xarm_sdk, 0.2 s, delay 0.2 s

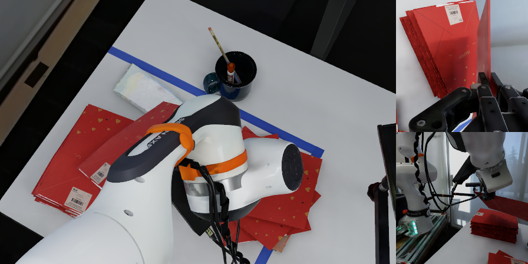R 407 -47 276, 20 71 -68, 44 56 71, 10. Camera 50 -183 1251, 40 5 -91, 12 -99 0
arm.set_servo_cartesian([407.0, -46.9, 275.7, 133.8, -11.6, 153.7])
arm.set_gripper_position(97)

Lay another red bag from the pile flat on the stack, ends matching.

arm.set_servo_cartesian([419.1, 5.4, 272.7, 133.5, -11.9, 167.7])
arm.set_gripper_position(2)
